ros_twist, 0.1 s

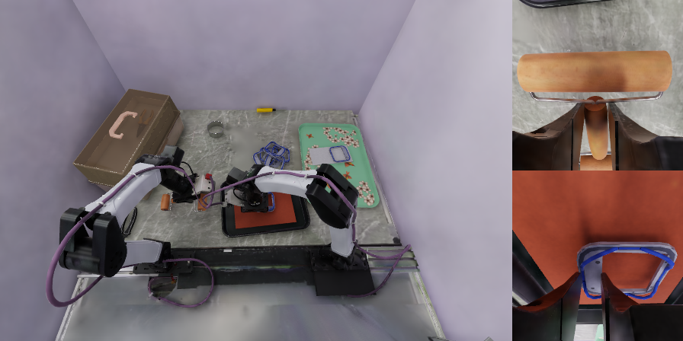R 193 -45 31, -1 -1 -100, 100 2 -1, 22. L 215 221 94, 1 -45 -89, -100 -4 1, 23. Camera -120 9 862, 50 -3 -86, -2 -100 2

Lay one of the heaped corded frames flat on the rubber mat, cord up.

right_twist: {linear: {x: -0.003, y: -0.002, z: 0.002}, angular: {x: 0.00, y: 0.00, z: 0.00}}
right_gripper: {position: 0.000}
left_twist: {linear: {x: 0.000, y: 0.000, z: 0.000}, angular: {x: 0.00, y: 0.00, z: 0.00}}
left_gripper: {position: 0.000}
